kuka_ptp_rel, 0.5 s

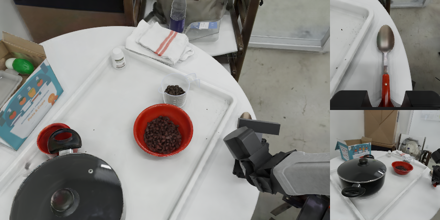R joints -22 94 29 3 28 38, 239 -156 14, 22 -59 -78, -93 -38 3, 14. Camera 268 206 776, 27 -45 -85, -85 -52 0

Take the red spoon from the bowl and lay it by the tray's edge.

PTP_REL {A1 0.10, A2 0.10, A3 0.09, A4 0.00, A5 0.05, A6 0.10}
GRIP(0.0)
